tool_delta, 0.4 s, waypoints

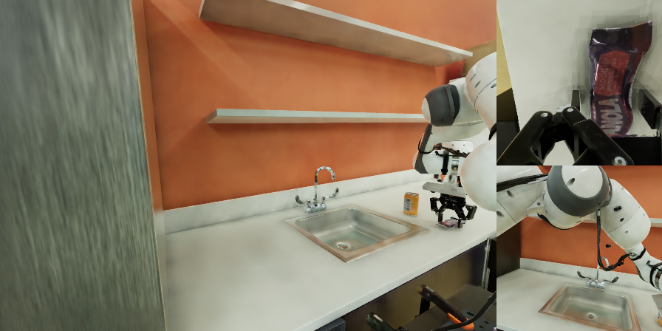R 841 394 808, 0 100 -1, -38 1 93, 57. Camera 407, -1 14 99, 100 4 0

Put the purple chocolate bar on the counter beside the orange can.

R499501475500499500526
